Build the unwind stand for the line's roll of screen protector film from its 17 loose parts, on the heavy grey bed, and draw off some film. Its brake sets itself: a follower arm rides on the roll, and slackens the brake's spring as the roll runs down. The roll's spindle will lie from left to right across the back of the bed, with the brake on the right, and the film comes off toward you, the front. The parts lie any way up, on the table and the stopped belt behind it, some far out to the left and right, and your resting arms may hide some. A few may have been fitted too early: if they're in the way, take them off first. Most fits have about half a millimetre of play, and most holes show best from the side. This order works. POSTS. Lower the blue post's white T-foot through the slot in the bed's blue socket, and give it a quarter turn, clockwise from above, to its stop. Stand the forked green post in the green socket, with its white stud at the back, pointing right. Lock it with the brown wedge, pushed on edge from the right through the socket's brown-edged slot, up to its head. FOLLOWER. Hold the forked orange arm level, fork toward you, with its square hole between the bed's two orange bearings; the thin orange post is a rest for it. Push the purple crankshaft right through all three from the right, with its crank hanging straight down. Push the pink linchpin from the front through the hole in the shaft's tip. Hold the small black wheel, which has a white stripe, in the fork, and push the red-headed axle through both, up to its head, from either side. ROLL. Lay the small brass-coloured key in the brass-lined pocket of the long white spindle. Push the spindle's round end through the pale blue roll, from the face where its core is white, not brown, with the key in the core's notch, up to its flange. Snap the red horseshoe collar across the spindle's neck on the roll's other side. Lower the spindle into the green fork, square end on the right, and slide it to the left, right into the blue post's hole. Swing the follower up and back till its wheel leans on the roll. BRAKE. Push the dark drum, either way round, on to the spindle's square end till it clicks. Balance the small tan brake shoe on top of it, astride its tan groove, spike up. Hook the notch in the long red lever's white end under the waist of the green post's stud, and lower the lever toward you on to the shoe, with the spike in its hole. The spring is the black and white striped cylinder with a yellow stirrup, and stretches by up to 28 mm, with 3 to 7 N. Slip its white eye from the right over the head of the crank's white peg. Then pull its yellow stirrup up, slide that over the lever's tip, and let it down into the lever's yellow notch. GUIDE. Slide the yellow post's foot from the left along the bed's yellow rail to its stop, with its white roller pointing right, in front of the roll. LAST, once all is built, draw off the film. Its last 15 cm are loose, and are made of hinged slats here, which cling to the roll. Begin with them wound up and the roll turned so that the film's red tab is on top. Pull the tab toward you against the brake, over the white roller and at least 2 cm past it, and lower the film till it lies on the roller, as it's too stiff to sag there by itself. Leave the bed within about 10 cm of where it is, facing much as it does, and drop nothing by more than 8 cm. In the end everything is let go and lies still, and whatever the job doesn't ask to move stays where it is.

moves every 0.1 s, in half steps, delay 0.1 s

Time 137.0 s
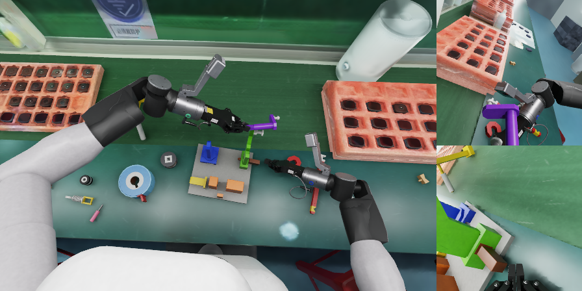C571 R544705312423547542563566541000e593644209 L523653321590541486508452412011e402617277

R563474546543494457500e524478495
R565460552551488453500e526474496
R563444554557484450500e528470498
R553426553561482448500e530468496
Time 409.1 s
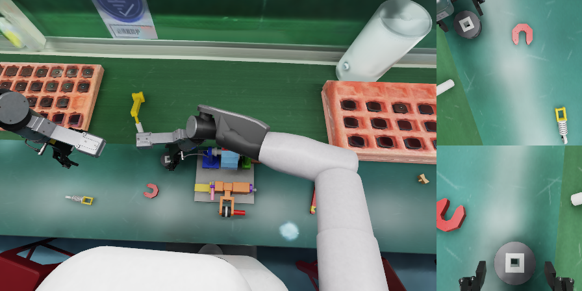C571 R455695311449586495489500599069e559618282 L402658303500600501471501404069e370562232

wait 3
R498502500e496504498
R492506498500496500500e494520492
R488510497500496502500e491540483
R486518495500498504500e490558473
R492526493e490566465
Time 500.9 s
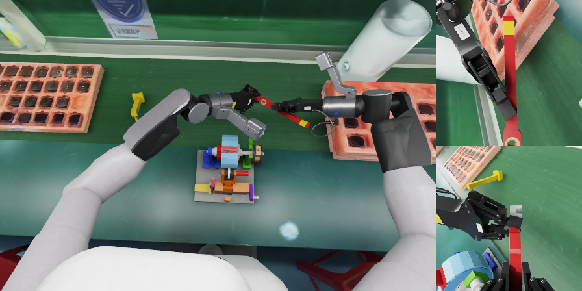C571 R542659342418551525554558561015e603622246 L533662352573553544473581448013e423638271

R500500500500500500520
R500500500500500500505
hold
hold
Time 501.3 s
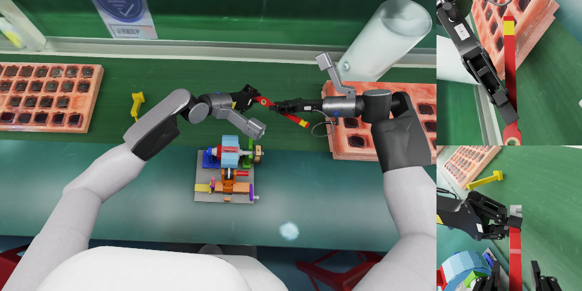C571 R542659342418551525554558561036e604621246 L533662352573553544473581448013e423638271

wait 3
R529474490
R559450482
R559422488502502498534
R540408496502502498534
R516436499502500500523
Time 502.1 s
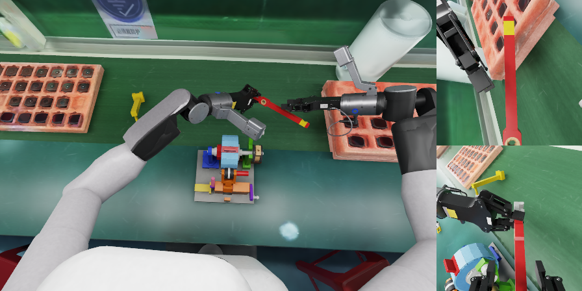C571 R550649339418551525554559560055e607617244 L533662352573553544473581448013e423638271

R508474502502500500506e508480500
Re504488500
R506502502
R504500502
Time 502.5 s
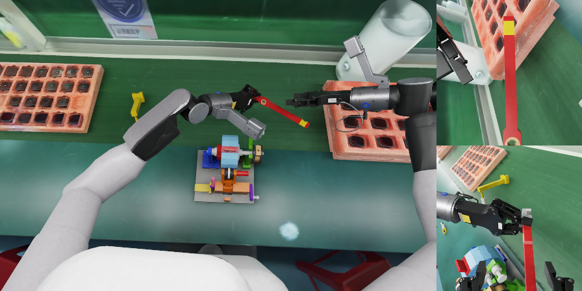C571 R551643339417551525554558561069e609613243 L533662352573553544473581448013e423638271

hold
hold
hold
L502498494500500496490e498506492
L499494478499500484490e490524471
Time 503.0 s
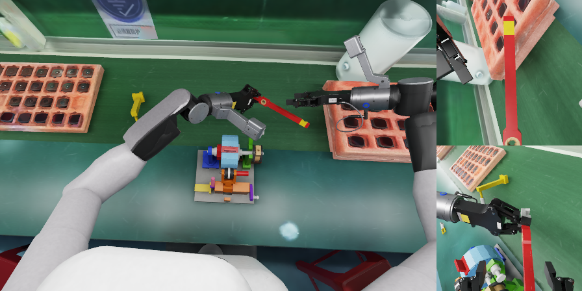C571 R551643339417551525554558561069e609613244 L533662352573552544473581448013e422639270

L491488458496498470490e478546441
L475486445496492462490e469560414
L458476438495488458490e465562392
L440470440497486456490e463556378
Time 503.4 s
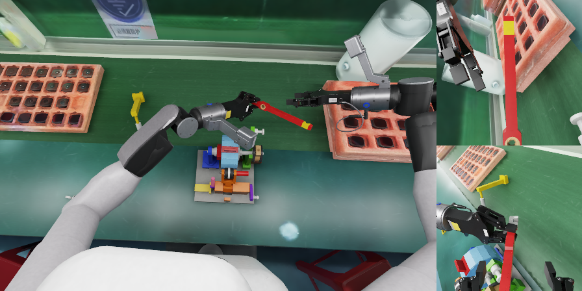C571 R551643339417551525554558561069e609613243 L531657343581536546493584447013e419647258

L425464446500484460490e462542376
L421470451500484468490e465528386
L433472460503486476490e472516408
L456486475501490486490e482506441
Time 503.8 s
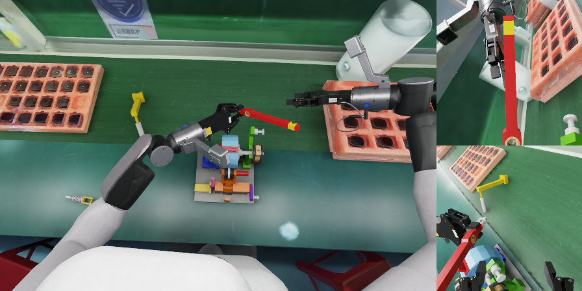C571 R552643339417551525554558561069e609613243 L518649334583514555520583449013e412654237

L479496489500496496490e492502474
L494500496
hold
hold
